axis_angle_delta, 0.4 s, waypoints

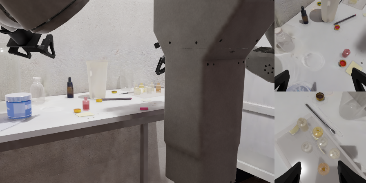R 472 -195 106, 38 55 -75, 82 -57 0, 51. L 360 380 202, 49 -62 -62, -79 -62 0, 89. Camera -575 623 245, 82 -55 -18, -55 -83 0

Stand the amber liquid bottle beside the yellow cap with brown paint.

right position: 0.3 -0.7 -1.0; rotation: 0.15 -0.38 0.91 0.7; gripper: 5.2
left position: 0.0 0.0 0.1; rotation: 0.48 -0.60 -0.64 0.1
